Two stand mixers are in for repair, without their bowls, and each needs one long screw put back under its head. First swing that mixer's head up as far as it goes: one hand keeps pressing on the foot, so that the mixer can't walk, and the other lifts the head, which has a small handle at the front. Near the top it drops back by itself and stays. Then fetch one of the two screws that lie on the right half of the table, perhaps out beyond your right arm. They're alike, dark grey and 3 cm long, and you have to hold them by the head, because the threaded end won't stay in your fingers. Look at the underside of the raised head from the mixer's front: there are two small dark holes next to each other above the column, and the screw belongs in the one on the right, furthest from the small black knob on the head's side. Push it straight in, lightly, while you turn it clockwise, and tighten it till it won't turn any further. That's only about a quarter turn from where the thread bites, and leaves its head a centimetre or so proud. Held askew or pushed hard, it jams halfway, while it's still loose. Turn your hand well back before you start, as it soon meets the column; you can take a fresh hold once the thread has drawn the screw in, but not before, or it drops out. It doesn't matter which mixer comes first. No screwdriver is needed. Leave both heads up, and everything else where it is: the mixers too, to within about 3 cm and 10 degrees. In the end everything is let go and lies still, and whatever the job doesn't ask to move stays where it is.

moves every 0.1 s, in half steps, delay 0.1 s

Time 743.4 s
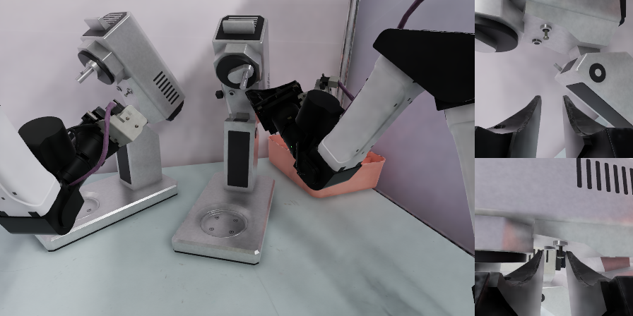C522 R509529419471460587541577549023 L433541403516466593565574516020

R505510506497506495500
R505510506497506495500
R505510506497506495500
R505512504497506495500
R503516503495508494500
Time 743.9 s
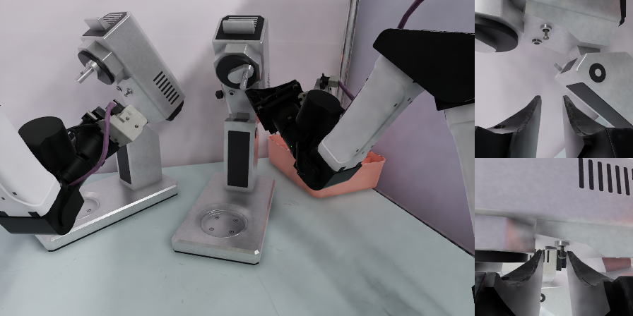C522 R509529419471459587541576550024 L433541403516466593565574516020

R502524494495510490500
R500532487492512485500
R495542475488512478500
R497540470485512475500
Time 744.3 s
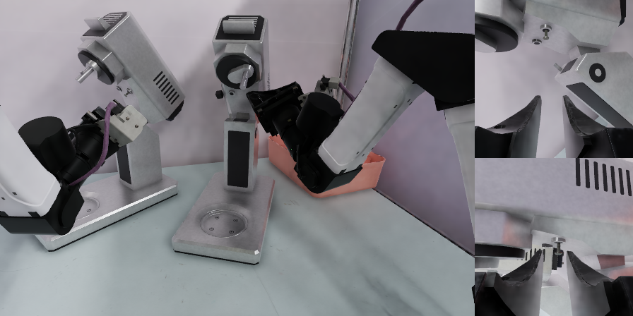C522 R509531418472461588545575548024 L433541403516466593565574516020

R499524475487510480500
R505514476489508482500
R507516483489508482500
R507532483485506481500
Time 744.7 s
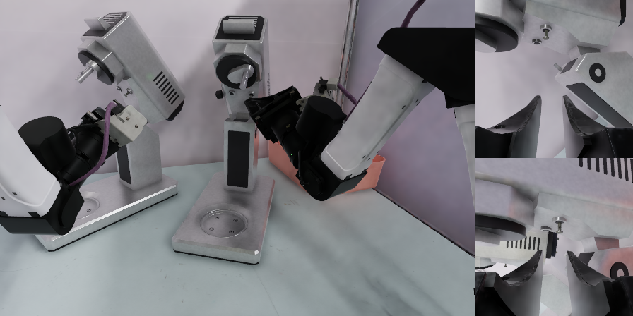C522 R509533413472464589551572546024 L433541403516466593565574516020

R503536484483504480500
R500532485484504483500
R500530487484502485500
R500528487486502485500
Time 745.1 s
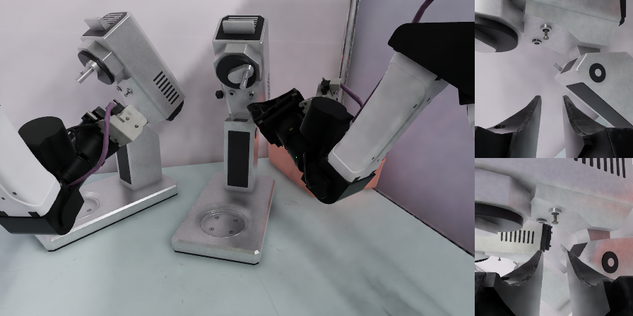C522 R510535410471467590556571544024 L433541403516466593565574516020

R502532486486502485500
R501528490485502487500
R500526494487502488500
R498520499488502490500
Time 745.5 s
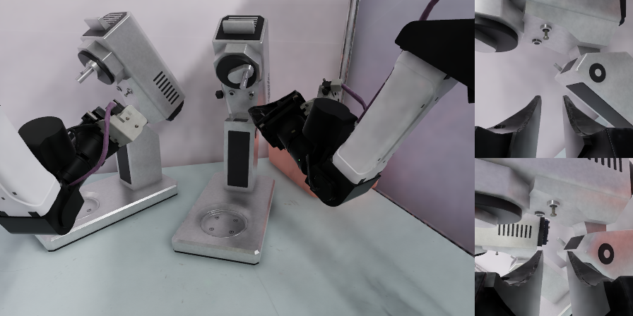C522 R510537409470470590557570542024 L433541403516466593565574516020

R498520499488502490500
R498522499488502490500
R498522499488502490500
R498518499490502493500
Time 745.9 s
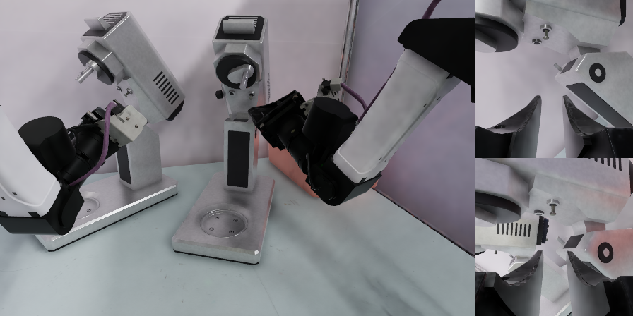C522 R510537409470471591558570542024 L433541403516466593565574516020

R498518501492502493500
R499518502493502496500
R499516502495502496500
R499510502
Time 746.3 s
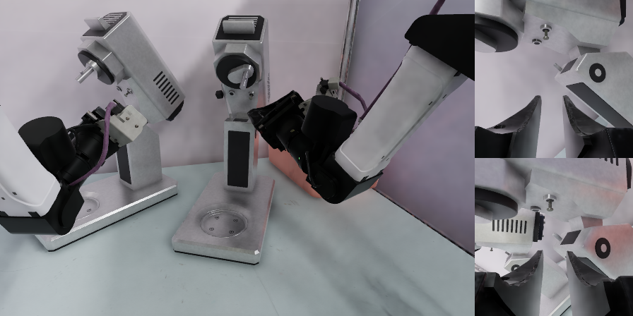C522 R510538408470474592560570539024 L433541403516466593565574516020

hold
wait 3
R506496502499498498500
R511492503497498495500
R527488508493498488500
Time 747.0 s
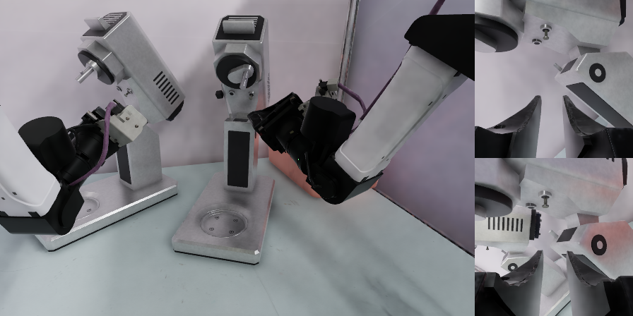C522 R510540408470476592561570538024 L433541403516466593565574516020

R540482512489498480500
R560488522484498470490
R572502532476498462490
R573524541469496455487
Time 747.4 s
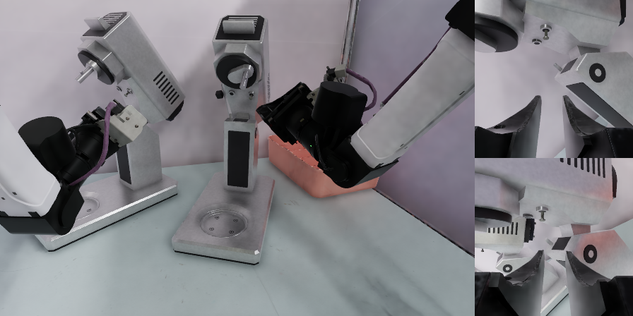C522 R517536410470482594567566534018 L433541403516466593565574516020

R569536550464494454494
R564540552462490453493
R564542550459488454500
R547534533467488465500
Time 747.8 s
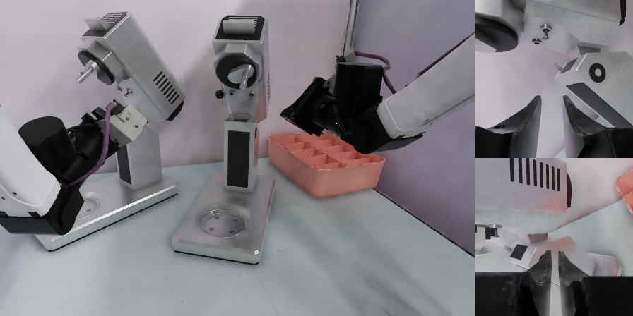C522 R529539417470503595580555524005 L433541403516466593565574516020

R550534529469488466496
R554538529467488465500
R550530529473490471500
R562534535471492471500
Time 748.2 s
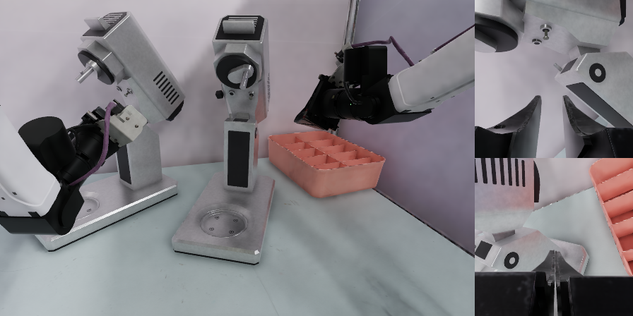C522 R537542422469521593587545519000 L433541403516466593565574516020

R565548534465492469500
R556546529469492472500
R566542530467492471500
R572544526467490469500
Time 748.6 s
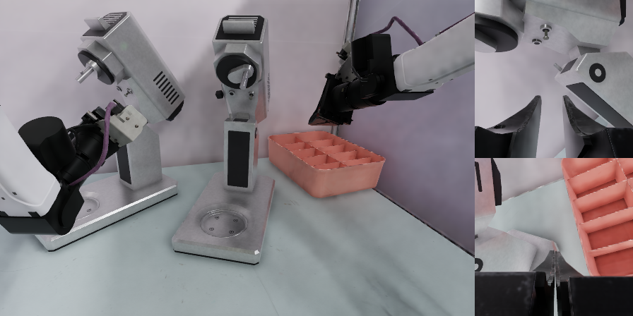C522 R546546428472537588593534515000 L433541403516466593565574516020

R563536525470490474500
R574540524469490472500
R578546519466490473500
R570540517468490476500
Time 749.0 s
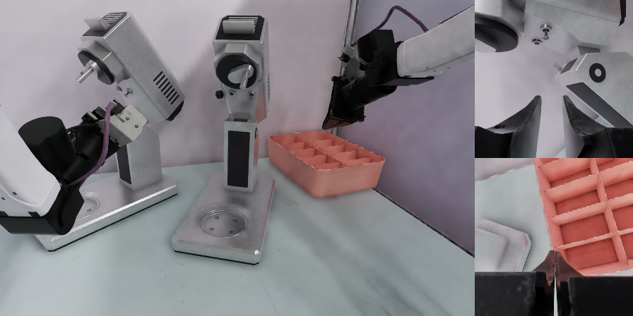C522 R556550432476552582596523514000 L433541403516466593565574516020

R578540517468490474500
R582544512466490473500
R576540510470490476500
R575542508471490479500
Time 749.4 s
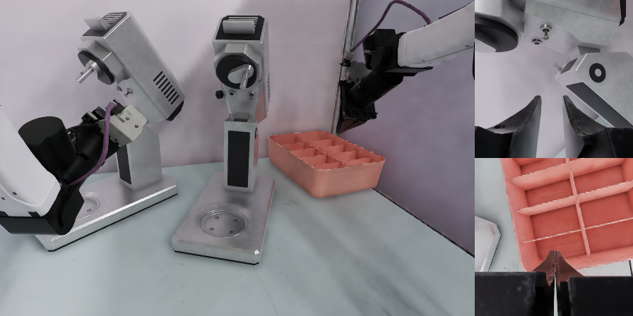C522 R567554436481565574598511515000 L433541403516466593565574516020

R566544501472492481500
R556538502477492485500
R548534500481494488500
R538524499486498492500
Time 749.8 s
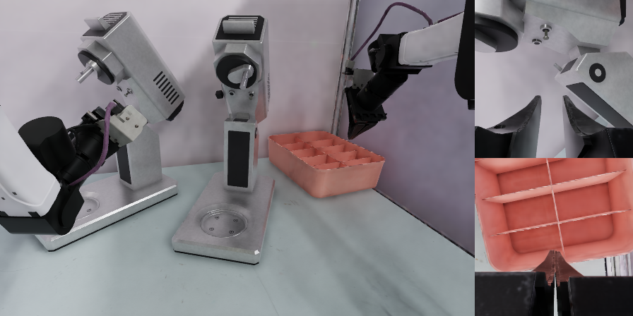C522 R575559438484574565598504519000 L433541403516466593565574516020

R533520501489500495500
R530518505493502496500
R531518509495502496500
R533520510495502496500
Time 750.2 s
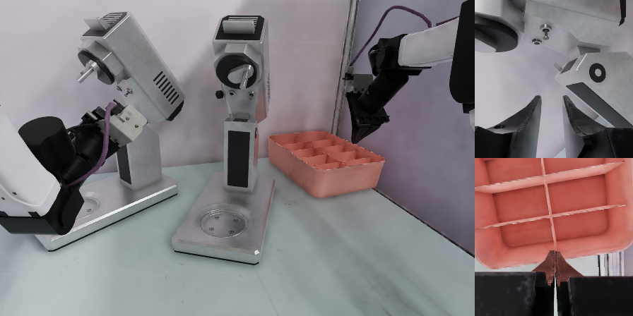C522 R577561437486578561598502521000 L433541403516466593565574516020

R532518512495502496500
R528518512
R524518511
R520514510
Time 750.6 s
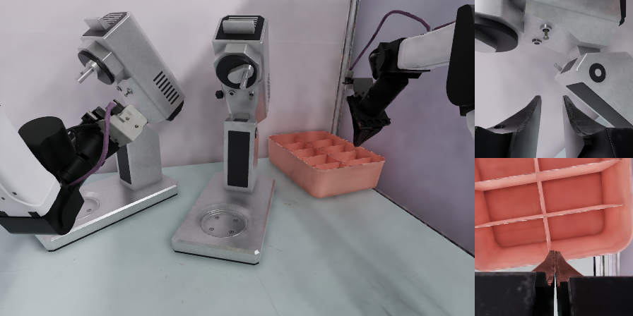C522 R579564438487579560598500522000 L433541403516466593565574516020

R519510508
R519508508
R519506508
R519506508
R518506510
R516506509
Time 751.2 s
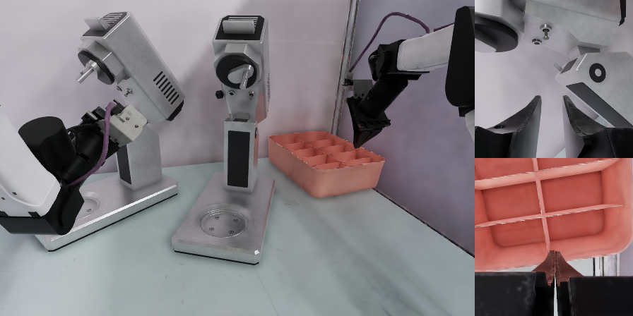C522 R579565438487580559598500522000 L433541403516466593565574516020

R513502506
R504498501
R498496499
R496496501
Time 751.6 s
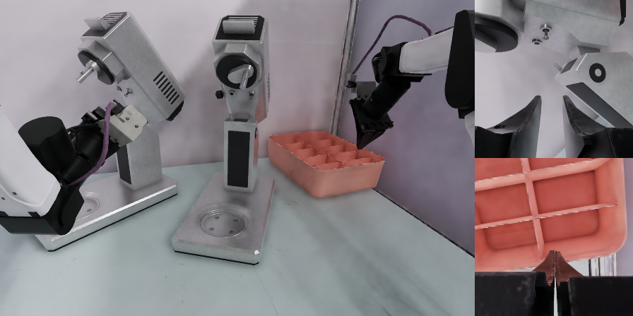C522 R582566439488580559598500520000 L433541403516466593565574516020

R496498499
R496498499
R496500499
R496500499
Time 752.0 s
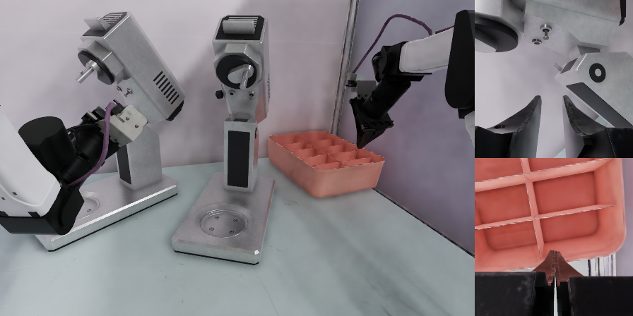C522 R582565439488580559598500520000 L433541403516466593565574516020

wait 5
R498502501
R498506501
R497512503
R498518506
R500520506
R500526508
R499530510
R497532510
R499534510
R498536508
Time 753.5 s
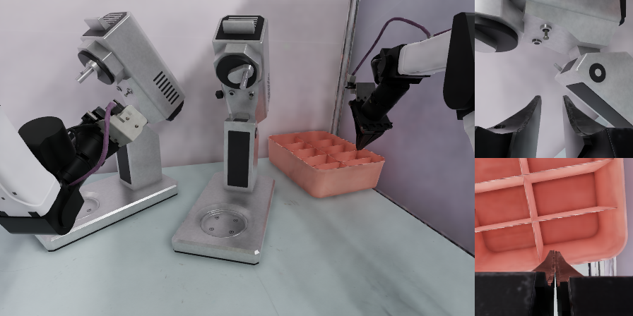C522 R582567440488579559598500520000 L433541403516466593565574516020

R498538506
R499540504
R499542504
R499542504
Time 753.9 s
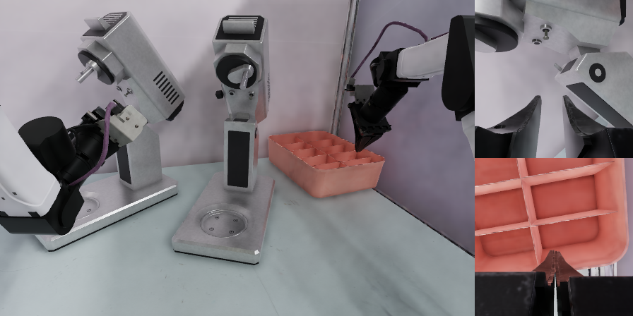C522 R582569441488579560598500520000 L433541403516466593565574516020

R499542502
R499544502
R499542502
R499542502
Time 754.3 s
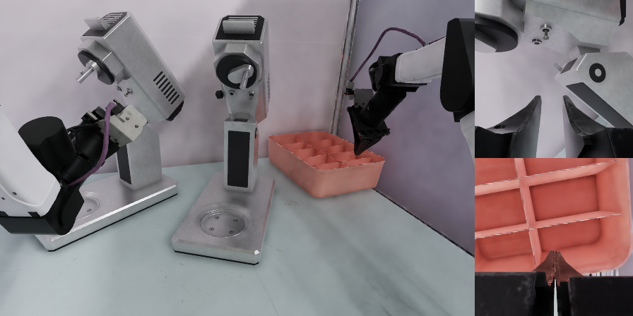C522 R582571442488579560598500520000 L433541403516466593565574516020

R499542502
R498540499
R499542498
R500542494
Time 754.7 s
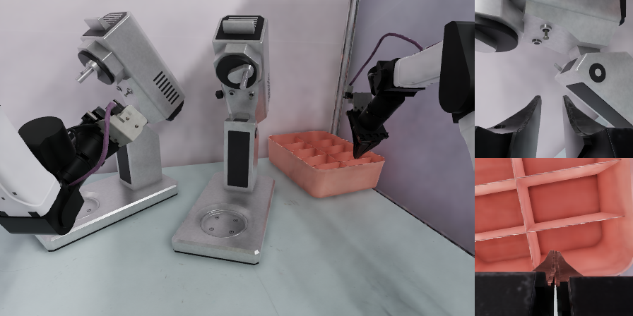C522 R582574442488579560598500520000 L433541403516466593565574516020

R500540494
R501536490496502501500
R503530490
R503528490
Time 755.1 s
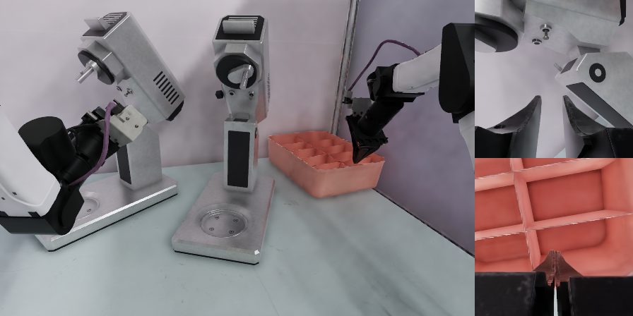C522 R582577441488580559598500520000 L433541403516466593565574516020

R503528484496500501500
R502522480494500498500
R501516482
R502514478
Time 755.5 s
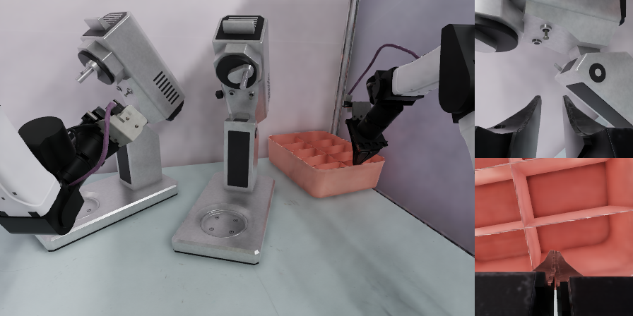C522 R582579440488581557598500520000 L433541403516466593565574516020

R506510475496500499500
R506506475
R506502466494500498500
R508502461492500498500
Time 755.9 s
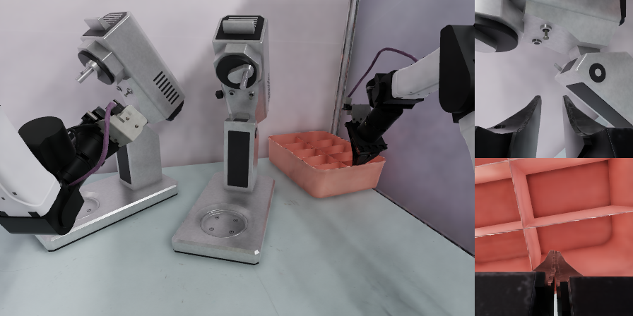C522 R582581439488581558598501520000 L433541403516466593565574516020

R508504459490500497500
R508504459490500497500
R510504459490500497500
R510504461490500497500
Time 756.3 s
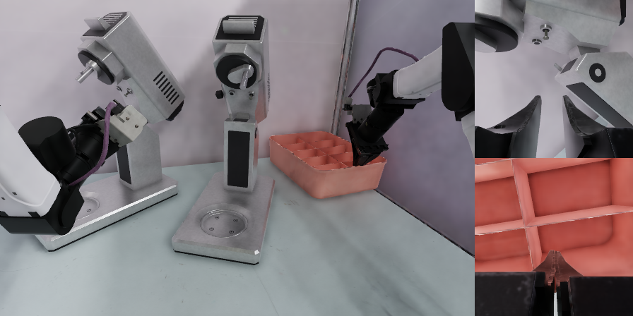C522 R582581438488581557598501520000 L433541403516466593565574516020

R511506464490500497500
R510506467490500497500
R510506467490500497500
R510506466490500497500
R510506467490500497500
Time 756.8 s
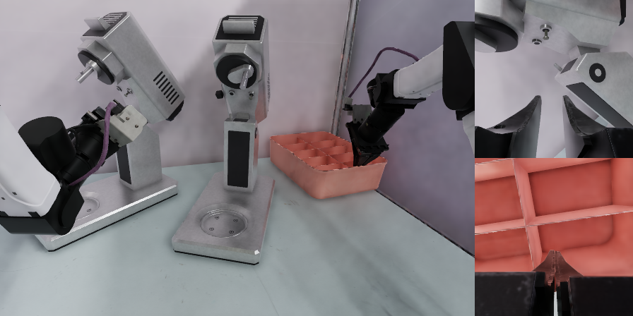C522 R582581437488581557598501521000 L433541403516466593565574516020

R509506469490500497500
R509506478492502498500
R508506486
R507506492
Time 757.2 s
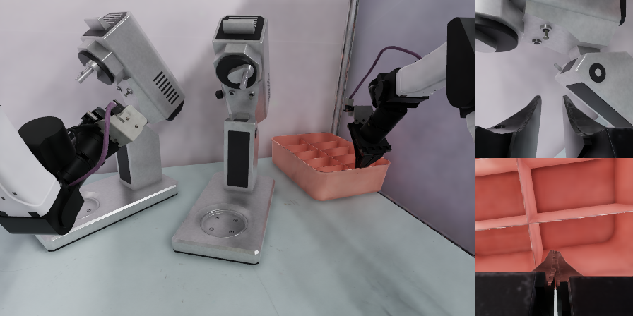C522 R582581434488583554598501521000 L433541403516466593565574516020

R505504497
hold
R501498504
R501498504
